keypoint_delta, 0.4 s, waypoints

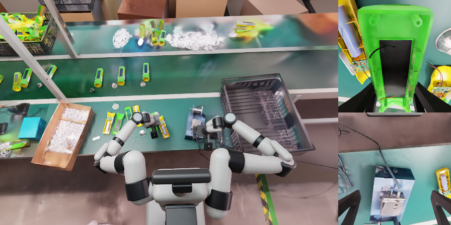R 179 1115 456, -18 98 1, -98 -18 -2, 89. L -115 1229 597, 1 96 26, -98 6 -21, 41. Camera 1303, -1 87 48, 100 1 0

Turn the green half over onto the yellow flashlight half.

R485515532380501507425417513 L470459491651477515566465495
